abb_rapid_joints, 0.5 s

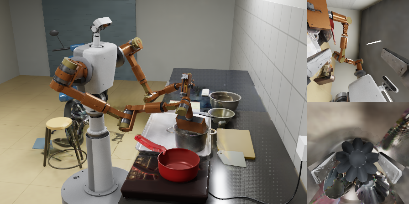R joints 158 -112 -45 -61 -12 101 -81, 613 -93 55, 9 43 -90, 98 -19 1, 64. L joints 51 95 -95 -88 -102 70 -25, 480 121 279, 0 -96 27, 0 27 96, 84. Camera 940 -1679 848, -32 88 -34, 94 34 0
T_ROB_R: MoveAbsJ [157.7,-112.0,-44.7,-60.8,-12.4,100.9,-80.8], vmax, fine, tool0;
T_ROB_R: g_MoveTo 63.6;
T_ROB_L: MoveAbsJ [50.9,94.9,-94.7,-87.8,-102.3,69.5,-24.8], vmax, fine, tool0;
T_ROB_L: g_MoveTo 84.0;

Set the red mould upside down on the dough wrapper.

T_ROB_R: MoveAbsJ [157.5,-111.1,-46.9,-69.0,-4.4,105.2,-72.9], vmax, fine, tool0;
T_ROB_R: g_MoveTo 60.8;
